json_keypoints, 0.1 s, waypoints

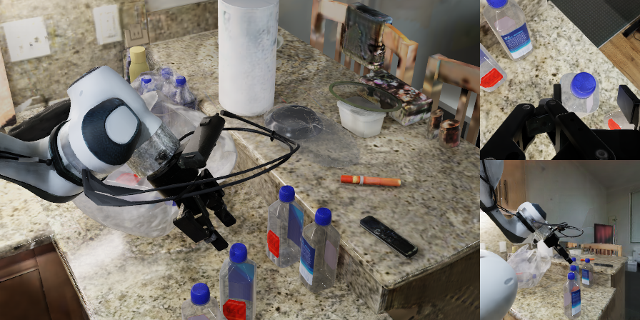R 439 54 212, 45 -42 -78, -67 -74 1, 61. Camera 60 -622 886, 43 71 -56, 86 -52 0
{"arm": {"points": [384.8, 105.0, 305.7, 466.3, 84.2, 211.1, 412.1, 24.3, 212.0]}}

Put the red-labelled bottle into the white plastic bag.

{"arm": {"points": [388.9, 101.6, 307.2, 471.8, 78.2, 214.5, 416.9, 19.9, 214.7]}}
